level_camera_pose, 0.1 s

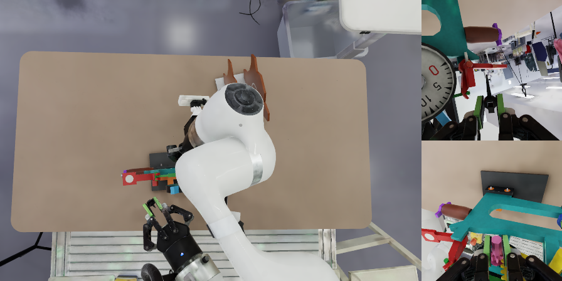R -21 797 15, -31 91 -28, 94 35 8, 14. L -96 750 -97, -56 40 73, -82 -11 -57, 16. Camera 1020, 6 99 8, 100 -6 0
R495699254469591472594535508014 L476687226444540573418489443016

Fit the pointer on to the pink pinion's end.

R495699254469591471594535508000 L479688223445532577416477450000
